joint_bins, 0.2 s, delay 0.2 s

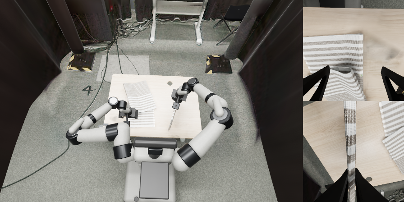R joints -107 44 -105 -86 -2 -43 -55, 388 -161 257, -1 0 -100, 30 95 -1, 11. L joints -17 78 -23 -139 -31 -48 -81, 304 183 133, -1 0 -100, 0 100 0, 89. Camera -177 27 1299, 47 0 -88, 3 -100 2

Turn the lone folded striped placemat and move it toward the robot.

124 132 125 122 133 134 126 0 119 128 115 131 122 129 134 253
